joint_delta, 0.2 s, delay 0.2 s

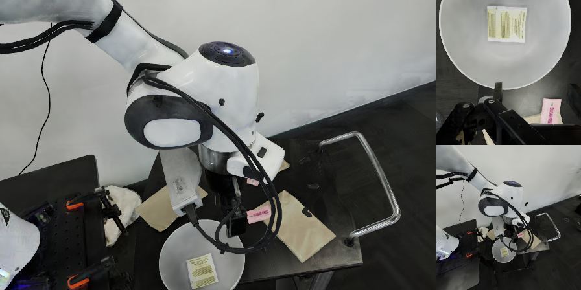R joints -26 11 6 -136 -6 143 -10, 463 -169 120, -8 -2 -100, 9 100 -3, 74. Camera 361 -481 632, 22 69 -69, 93 -37 -7

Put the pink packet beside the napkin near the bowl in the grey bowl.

R555638511629503548571499
